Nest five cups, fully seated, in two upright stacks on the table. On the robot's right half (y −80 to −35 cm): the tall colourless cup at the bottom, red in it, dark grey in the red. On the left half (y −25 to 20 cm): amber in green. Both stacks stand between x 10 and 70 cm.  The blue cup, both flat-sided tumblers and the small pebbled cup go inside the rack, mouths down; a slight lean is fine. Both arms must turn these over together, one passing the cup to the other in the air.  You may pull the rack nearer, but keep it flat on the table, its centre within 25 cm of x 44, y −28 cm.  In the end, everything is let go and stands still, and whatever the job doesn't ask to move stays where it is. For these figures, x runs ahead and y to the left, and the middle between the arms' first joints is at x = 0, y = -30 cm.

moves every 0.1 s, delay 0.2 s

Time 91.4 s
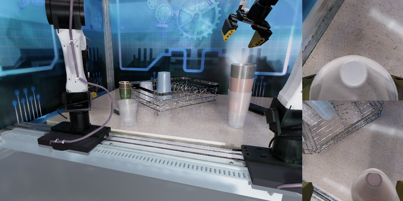C515 R574495431474580554596526508093 L418555472488589544597500525071

R489492511502502514500 L515473486496501494490
R491495510501502513500 L526477482494502490490
R491497510501503514500 L533473482494503486490
R491499511500503514500 L541471484496503483490
R490498511501503515500 L546474483496503480490
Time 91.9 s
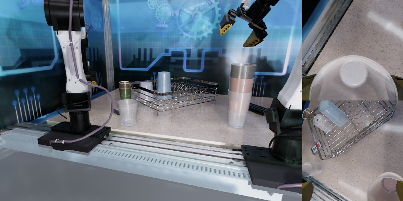C515 R571492433463574557591542505093 L420542473491589544597498523071

R490495511502503514500 L549480482495503479490
R490495511502503515500 L551481481495503478490
R490494511502502515500 L551480482495503477490
R491493510502502514500 L548480483496502478490
R491492509503502514500 L549479484496502478490
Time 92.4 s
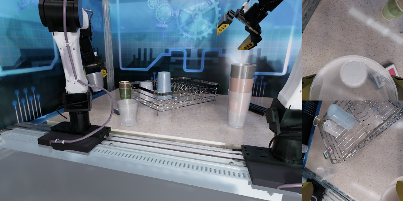C515 R567492436453567558583556501093 L436532472513589544596478515071

R490492509503503514500 L550479484496503477490
R491492509503503514500 L548479484496503478490
R491489508504503514500 L547478485496502477490
R490486508505502515500 L548477485495503477490
R490487507505502514500 L547476485496503478490
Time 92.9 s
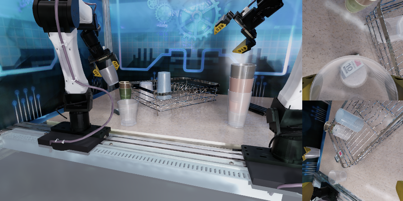C515 R565493439446560560573568498093 L452525471535584541590458510071

R491487508504502514500 L547475486496503478490
R491487508504502514500 L548474487496503477490
R491486507504502514500 L545473490498503478490
R490486507505502514500 L546469493499503477490
R490485507505502514500 L547467494500503477490
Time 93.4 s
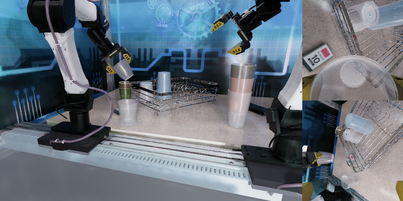C515 R562492442441551562563577497093 L467520468553577535581442508071

R490485507505502514500 L545467494501503477490
R490485507505502514500 L546465494501503477490
R489485507505502514500 L545465494500504476490
R489484507506501513500 L544468493500504477490
R487483506506501513500 L544470493499504477490
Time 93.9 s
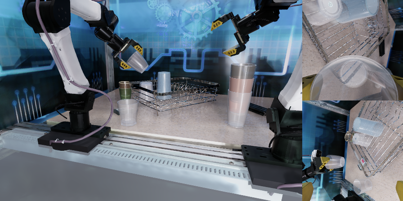C515 R561492444437542566551586494093 L483512467570564532567426504071

R487483506506501514500 L544472493498505477490
R487483506506500513500 L542474492498505478490
R488482506506500514500 L542474494498505478490
R488481506506501514500 L544475494497505478490
R488482505506501513500 L542477495497505479490
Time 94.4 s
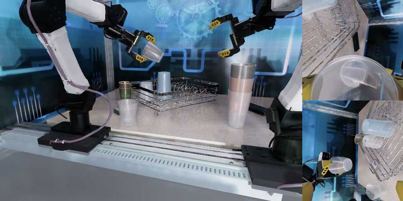C515 R558491447435531569537593493093 L499501465584546528548412500071

R488481505506501513500 L542477496497505479490
R489480506507501513500 L542475496498505478490
R490481506507502513500 L540475496498505479490
R491482505507502512500 L535477496499505481490
R493482505506503511500 L528479497499503483490
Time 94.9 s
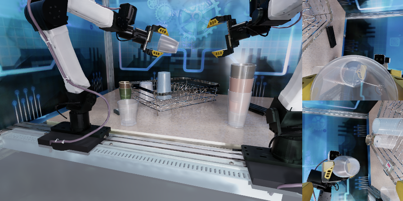C515 R555490450432520571522597494093 L516494464594526522527404499071

R494482505506503510500 L522482497499502485490
R496483505506503508500 L518485497499502488490
R496486504506503507500 L514489498499501490490
R497488504505503505500 L511493499499501492490
R497489504504503506500 L509493498499500493490
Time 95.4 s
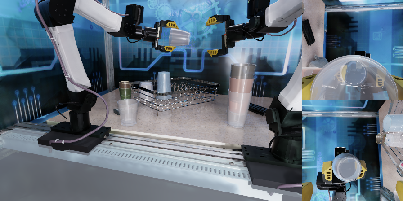C515 R552487451431510572510599496093 L526487462598509516510400499071

R497489505504503506500 L509494498499500494490
R497491505504503507500 L509494498499500494490
R496492506504503507500 L509495499499500494490
R497493506503503506500 L507495500499499495490
R498493506503503504500 L504495500499499496490
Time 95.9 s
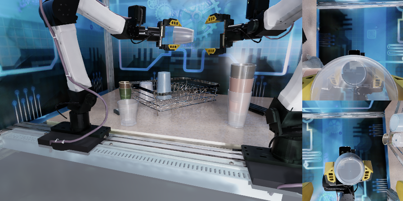C515 R551486451432504573503600498093 L530485462599504513504400499071

R500495506502503503500 L502495500499499496490
R500497505502502502500 L502496500499499497490
R499499505 L502497500499499497490
R499500505 L501498500
R499501504
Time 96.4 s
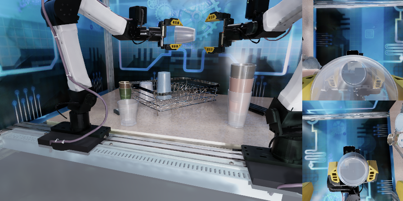C515 R551484452432501574501600499093 L531484462599502513502400499071

R500500503
L500503500
L500505500
L500505500
L500504500
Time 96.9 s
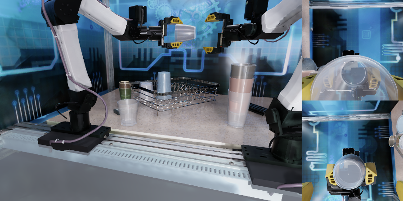C515 R551484453433499575500600500093 L531483462599500514500400499071

L500503500
L500502500
hold
hold
hold
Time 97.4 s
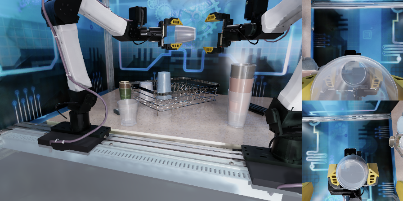C515 R551484453433499575500600500093 L531484462599500514500400500071

R494499502
R488498505
R480497509
R480494512
R487488511502503500500
R491483511504504500500
R493481510505504500500
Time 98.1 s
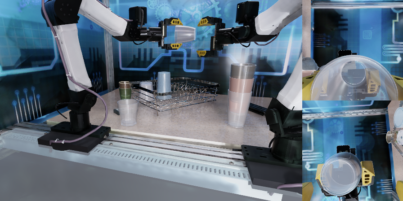C515 R543488455431503573500600496093 L531484462599500514500400500071

R492483510504503500500
R493485510504502500500
R496484508505502500500
R497483508505502500500
R496483508505501500500
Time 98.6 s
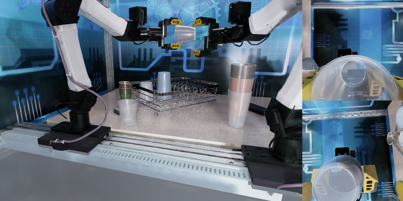C515 R539488458433504574500600496093 L531484462599500514500400500071

R495483509505501500500
R495484508505501500500
R497484505505501500500
R499485504504501500500
R500485503504501500500
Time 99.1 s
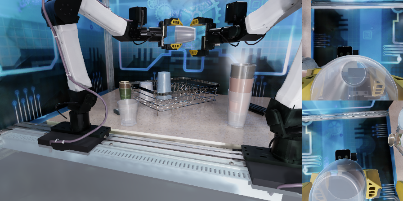C515 R537487460433503575500600496093 L531484462599500514500400500071

R500485503504500500500
R500485502504500500500
R500485502504500500500
R500487501504500500500
R500493500
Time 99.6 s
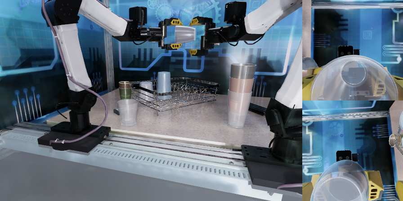C515 R537486461434502575500600497093 L531484462599500514500400500071

R501497500501500500460
R501498500501500500460
R500498500501500500460
R500500500501500500460
R500499500501500500460
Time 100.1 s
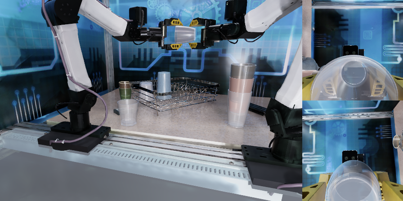C515 R537484461434500575500600499061 L531484462599501514501400500071

R500499500501500500460
hold
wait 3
L500499500500500500523
L500499500500500500523
L500499500500499500521
